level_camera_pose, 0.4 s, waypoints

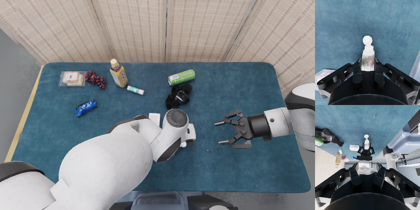R 226 632 151, -85 52 -6, 7 0 -100, 60. L 49 831 143, -1 100 -8, 10 -8 -99, 38. Camera 858, -2 92 39, 100 2 0
R556658288415552494507500400060 L512708286499600492510492401038

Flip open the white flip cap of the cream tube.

R557658288415552494507500400060 L512708286499600492509492401061
